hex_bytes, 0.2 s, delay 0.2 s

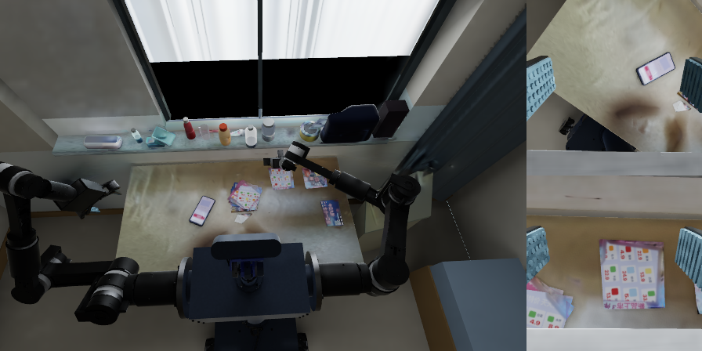R 81 1191 758, -7 80 59, 100 2 9, 82. L -534 914 408, 0 95 32, 73 -21 65, 84. Camera 1413, 1 87 49, 100 -1 0

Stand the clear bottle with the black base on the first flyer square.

9C666778781C9767CD002800800800800800800000
